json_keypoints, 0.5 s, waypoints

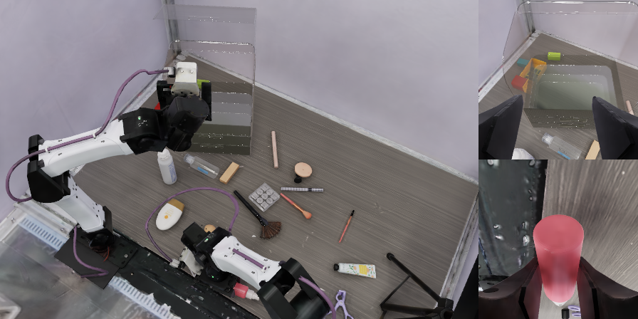R 69 -87 46, 0 -1 -100, 99 16 0, 30. L 329 189 387, 87 48 -14, 48 -88 -2, 66. Camera -231 -288 1215, 47 28 -84, 51 -86 0
{"right": {"points": [68.7, -85.8, 165.8, 43.8, -90.6, 45.8, 93.6, -82.4, 45.7]}, "left": {"points": [224.8, 132.3, 404.3, 349.5, 151.5, 386.1, 308.3, 227.1, 387.7]}}

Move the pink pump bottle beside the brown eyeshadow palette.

{"right": {"points": [70.1, -70.0, 148.4, 55.5, -74.3, 28.4, 86.1, -66.8, 28.5]}, "left": {"points": [201.6, 141.7, 343.0, 323.0, 167.5, 313.9, 277.3, 240.3, 315.0]}}
